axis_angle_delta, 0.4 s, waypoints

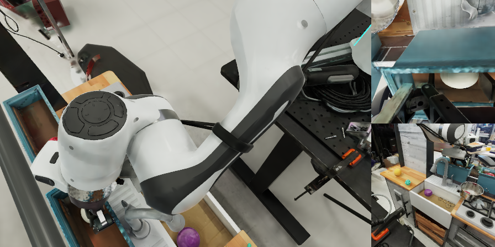R 850 -96 255, 33 -8 -94, 2 100 -8, 62. Camera 741 117 815, -29 -42 -86, -83 56 0

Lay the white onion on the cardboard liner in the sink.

position: 0.5 0.3 -0.7; rotation: 0.78 -0.27 0.56 4.5; gripper: 2.3
